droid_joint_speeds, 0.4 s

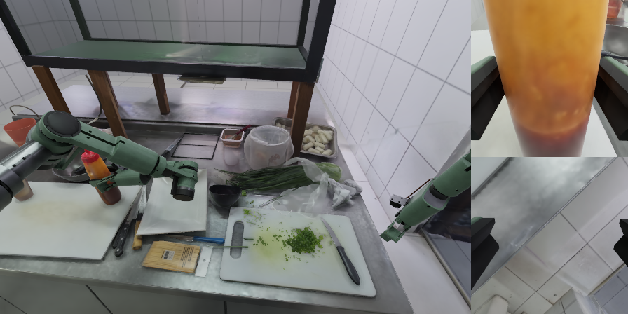R joints 125 -61 -73 -117 45 141 -16, 489 -447 80, 23 1 -97, 63 -76 14, 75. L joints -2 82 38 -71 -76 114 -155, 663 448 133, 18 95 -26, 98 -19 0, 58. Torso joints 643. Base. Head 0 37. Camera 101 -1 631, 80 0 -60, -1 -100 -1

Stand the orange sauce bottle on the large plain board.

[0.00, 0.00, 0.00, 0.00, 0.00, 0.00, 0.00, 0.00, 0.00, 0.00, 0.00, 0.01, 0.00, 0.00, 0.00, 0.00, 0.000, 0.000, 0.000, 0.000, 0.00, 0.00]
